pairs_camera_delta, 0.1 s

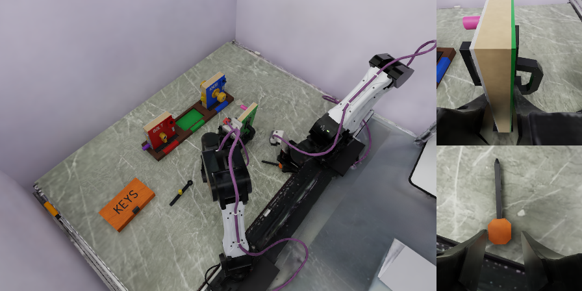R 252 71 1047, -54 28 80, 32 -80 50, 47. L 80 -53 1032, 62 -64 46, 78 56 -28, 20. Camera 939, 0 -54 -84

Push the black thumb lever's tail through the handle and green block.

R: position x=-6 y=+4 z=+4 rotation rx=+0.4 ry=-0.8 rz=-0.2 grip=-1 | L: position x=+0 y=+0 z=+0 grip=-20
